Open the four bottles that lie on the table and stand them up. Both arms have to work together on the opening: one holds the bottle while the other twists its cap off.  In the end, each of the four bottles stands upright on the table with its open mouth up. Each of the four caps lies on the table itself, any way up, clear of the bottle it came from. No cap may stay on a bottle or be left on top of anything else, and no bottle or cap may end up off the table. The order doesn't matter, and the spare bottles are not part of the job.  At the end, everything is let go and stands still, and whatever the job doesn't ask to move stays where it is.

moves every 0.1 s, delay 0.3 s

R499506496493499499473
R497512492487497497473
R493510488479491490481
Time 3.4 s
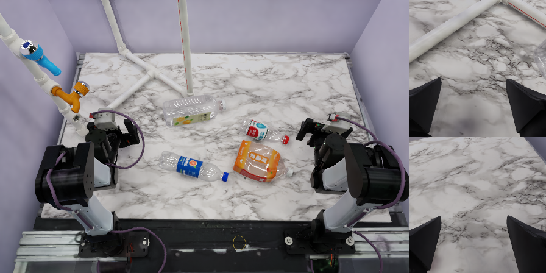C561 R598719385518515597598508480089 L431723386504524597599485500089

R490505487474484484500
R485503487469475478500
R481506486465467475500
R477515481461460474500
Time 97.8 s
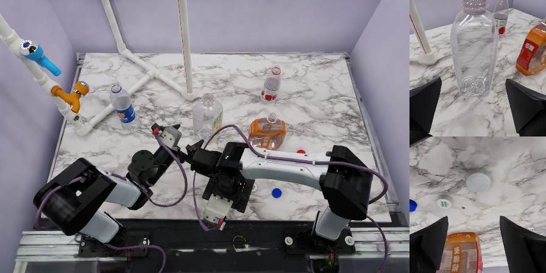C561 R523721329502600499407502537070 L492702367559494581581499441089

R501501498
R501502499
R500502499 L500498500
hold
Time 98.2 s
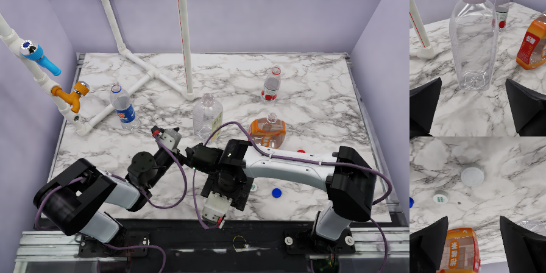C561 R522718330499600500407498537070 L491704366559497581581499441089

hold
hold
hold
L500498500
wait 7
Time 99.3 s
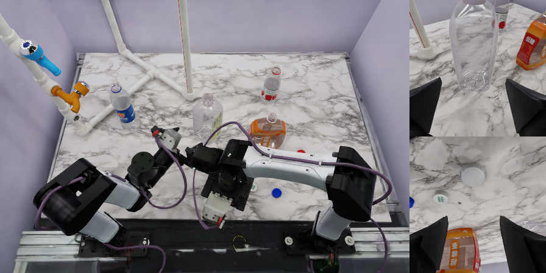C561 R522718330499600500407499537070 L491704366559496581581499441089

hold
hold
hold
hold
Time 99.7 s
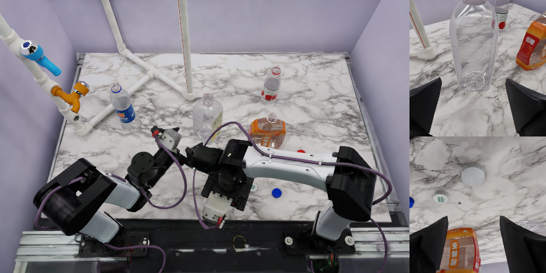C561 R522718330499600500407499537070 L491704366559496581581499441089

hold
hold
hold
hold
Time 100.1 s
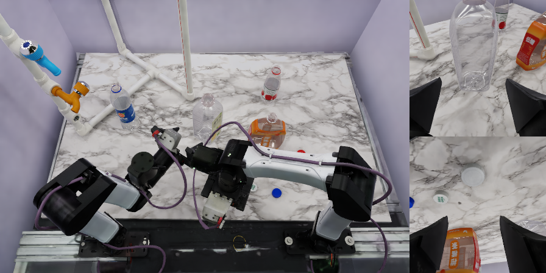C561 R522718330499600500407499537070 L491704366559496581581499441089

done
